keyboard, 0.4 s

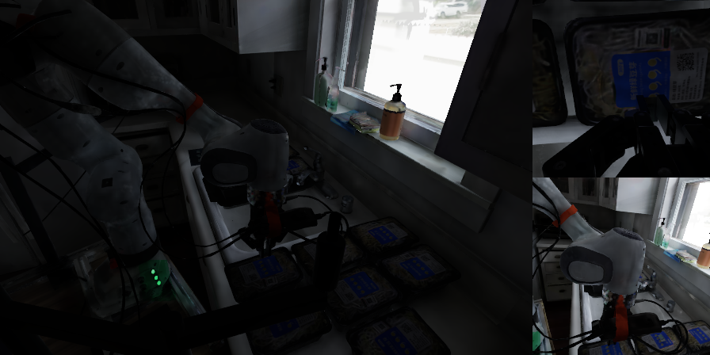R -3 554 530, -2 100 1, -94 -2 -35, 16. Camera 673, 0 53 85, 100 0 0

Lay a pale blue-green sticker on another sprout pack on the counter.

> d1 f5 s5 x16
